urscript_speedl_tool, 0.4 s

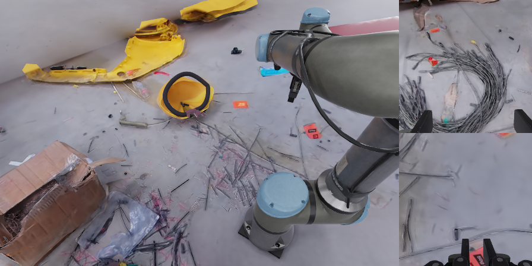R 342 626 762, 1 100 4, 38 -5 92, 19. L -565 360 -133, -43 86 28, 57 2 82, 87. Camera 795, -1 73 68, 100 1 0

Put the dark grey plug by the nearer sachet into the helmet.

speedl(in_tool([-0.064, -0.032, -0.011, 0.06, -0.01, 0.01]), a=5) # right
rq_move(199) # right
speedl(in_tool([0.000, 0.000, 0.000, 0.00, 0.00, 0.00]), a=5) # left
rq_move(1) # left
